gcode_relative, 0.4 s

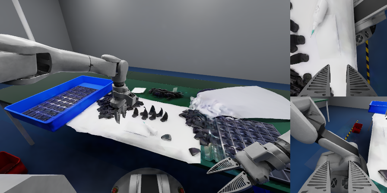R -11 -251 71, -10 76 -64, 99 13 0, 56. L 328 176 92, 3 7 -100, -90 44 0, 50. Base. Camera -236 26 585, 86 0 -51, 0 -100 0

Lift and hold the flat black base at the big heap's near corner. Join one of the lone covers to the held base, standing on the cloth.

T1 G91 G1 X0.0 Y0.0 Z0.0 A0.0 B0.0 C0.0 S57.6
T2 G91 G1 X0.0 Y0.0 Z0.0 A0.0 B0.0 C0.0 S50.6
M100 (base) 19.7 0.1 0.3
